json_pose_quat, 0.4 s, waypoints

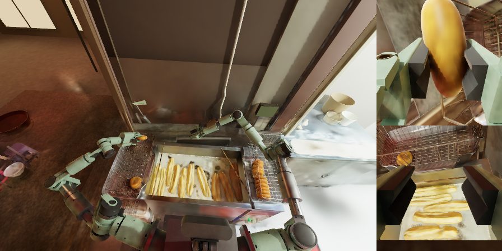R 564 67 531, -12 82 -56, 98 0 -21, 42. L 582 469 416, 64 -29 -71, -65 29 -70, 22. Camera -71 62 1357, 66 3 -75, 8 -100 2
{"right": {"position": [0.564, 0.067, 0.531], "rotation": [0.391, -0.658, -0.589, -0.261], "gripper": 0.042}, "left": {"position": [0.582, 0.469, 0.416], "rotation": [0.205, -0.502, 0.778, -0.318], "gripper": 0.022}}

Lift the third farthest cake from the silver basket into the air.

{"right": {"position": [0.604, -0.056, 0.473], "rotation": [0.320, -0.671, -0.628, -0.230], "gripper": 0.043}, "left": {"gripper": 0.017}}
